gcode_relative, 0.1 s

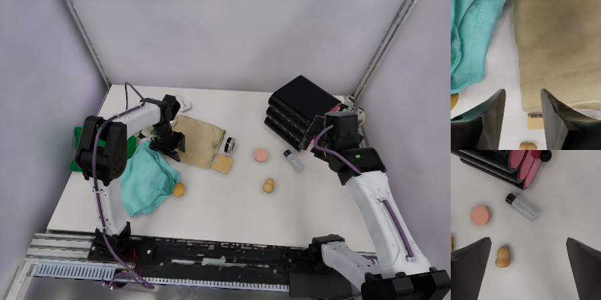R 280 -286 240, 75 -17 -63, -35 -92 -17, 84. L 351 176 47, 2 0 -100, 96 -29 2, 38. Camera -177 -28 890, 55 3 -83, 6 -100 0

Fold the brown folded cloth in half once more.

T2 G91 G1 X-0.1 Y-0.2 Z-4.1 A0.0 B0.0 C0.0 S37.8
